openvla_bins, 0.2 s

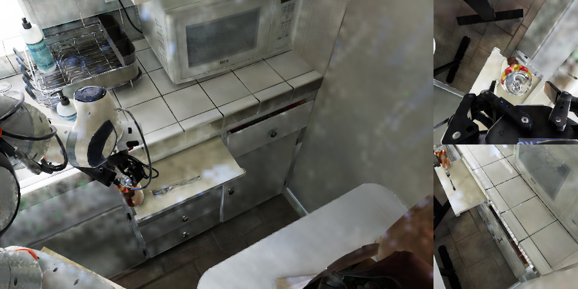R -277 99 1007, -1 61 79, -85 -42 32, 87. Camera 1077, 0 -63 -78

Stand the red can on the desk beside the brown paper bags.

128 139 141 128 128 128 255
